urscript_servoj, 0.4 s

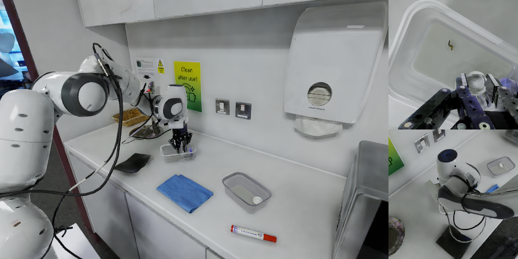R joints 12 27 0 -97 1 126 108, 659 136 32, 1 0 -100, 99 -14 1, 31. Camera 58 -550 574, 65 64 -42, 69 -73 -4
servoj([0.2117, 0.4735, -0.0084, -1.6906, 0.0194, 2.1913, 1.8935])
rq_move(165)

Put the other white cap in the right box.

servoj([0.2147, 0.3939, -0.0082, -1.6568, 0.0175, 2.0626, 1.8999])
rq_move(254)
